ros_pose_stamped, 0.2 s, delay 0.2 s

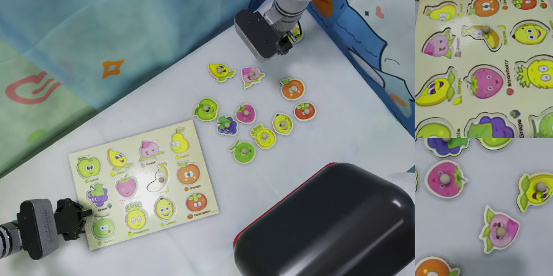R 360 -286 62, 4 -3 -100, 100 -1 5, 24. L 308 273 18, -10 -49 -87, -90 42 -13, 0. Camera 164 45 864, 14 -10 -99, -61 -80 0
right_pose: {position: {x: 0.3600, y: -0.2862, z: 0.0616}, orientation: {x: 0.711, y: 0.703, z: 0.005, w: 0.027}}
right_gripper: {position: 0.0240}
left_pose: {position: {x: 0.3082, y: 0.2732, z: 0.0181}, orientation: {x: 0.503, y: -0.824, z: 0.189, w: 0.177}}
left_gripper: {position: 0.0000}

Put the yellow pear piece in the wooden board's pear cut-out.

right_pose: {position: {x: 0.3825, y: -0.3934, z: 0.0633}, orientation: {x: 0.473, y: 0.878, z: -0.028, w: 0.063}}
left_pose: {position: {x: 0.3083, y: 0.2732, z: 0.0181}, orientation: {x: 0.503, y: -0.824, z: 0.189, w: 0.177}}
